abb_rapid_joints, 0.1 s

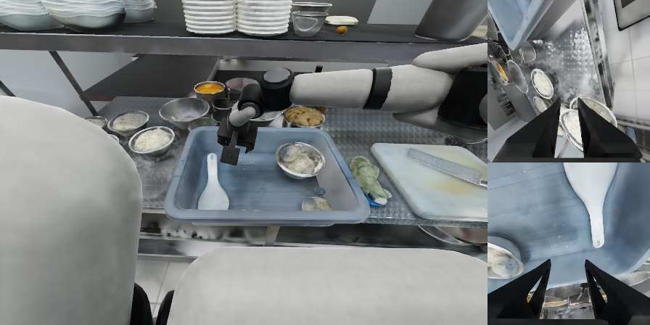R joints -77 24 -73 -103 -27 -6 -73, 470 79 152, 24 5 -97, 17 98 10, 56. L joints -56 117 -67 -107 -15 -41 -19, 343 445 193, 49 -23 -84, -77 34 -54, 27. Torso joints 629. Base. Camera 64 60 506, 70 0 -72, 1 -100 1
T_ROB_R: MoveAbsJ [-77.2,24.3,-73.3,-103.1,-27.1,-6.4,-73.5], vmax, fine, tool0;
T_ROB_R: g_MoveTo 56.0;
T_ROB_L: MoveAbsJ [-56.0,117.0,-67.2,-106.9,-14.5,-41.2,-19.5], vmax, fine, tool0;
T_ROB_L: g_MoveTo 27.5;
Set_torso [629.5];
Set_base [0.0,0.0,0.0];

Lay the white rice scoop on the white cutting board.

T_ROB_R: MoveAbsJ [-76.3,19.2,-75.5,-101.9,-32.5,-8.2,-71.2], vmax, fine, tool0;
T_ROB_R: g_MoveTo 55.7;
T_ROB_L: MoveAbsJ [-56.0,117.0,-67.2,-106.9,-14.5,-41.2,-19.6], vmax, fine, tool0;
T_ROB_L: g_MoveTo 28.3;
Set_base [-0.1,0.0,0.0];
